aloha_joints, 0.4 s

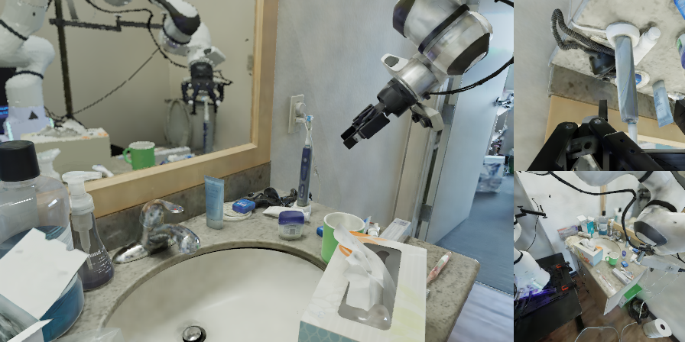R joints -14 29 -21 -100 64 123 -111, 665 -266 195, 52 42 -75, -62 78 1, 65. Camera 242 426 386, 68 -65 -33, -68 -73 4
[-0.250, 0.509, -0.365, -1.739, 1.111, 2.148, -1.934, 0.74]

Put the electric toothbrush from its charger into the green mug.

[-0.233, 0.563, -0.322, -1.697, 1.134, 2.202, -1.912, 0.74]
